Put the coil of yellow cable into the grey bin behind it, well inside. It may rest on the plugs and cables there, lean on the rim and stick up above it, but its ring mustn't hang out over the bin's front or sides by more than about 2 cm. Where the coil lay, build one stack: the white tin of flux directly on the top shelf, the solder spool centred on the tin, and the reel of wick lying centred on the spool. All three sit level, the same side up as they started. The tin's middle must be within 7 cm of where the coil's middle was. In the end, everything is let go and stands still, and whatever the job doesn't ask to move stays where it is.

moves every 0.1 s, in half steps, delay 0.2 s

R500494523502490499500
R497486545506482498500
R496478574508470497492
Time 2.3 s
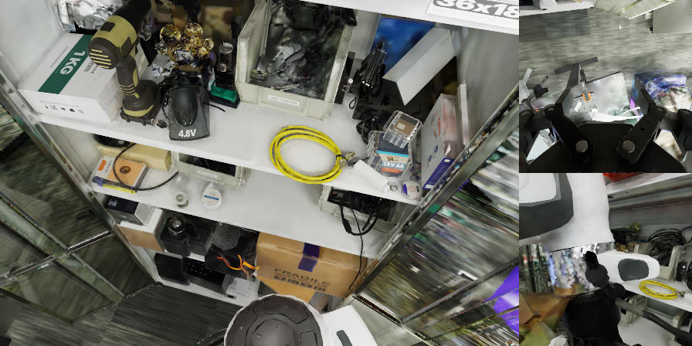C558 R518656256519598496591481463087e454563154

R496470591509464496492
R498472590509464496494
R500472596508462497495
R501472597508460497495
R502474592508464497495
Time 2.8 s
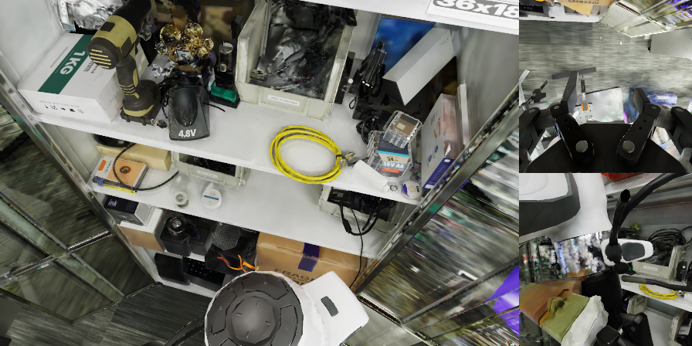C558 R516653268521598505595480477079e457561157

R502472594509462498495
R501472597509460498495
R500474593509462498495
R500472596509462498495
R498472600510462500495
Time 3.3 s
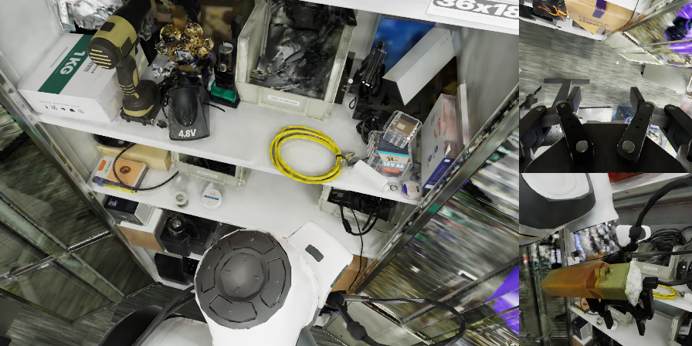C558 R516648284523596515597477498069e462558163

R499474594510464500500
R500474598510462500495
R499472601510460497495
R500474596509462498500
R500476598510462497500
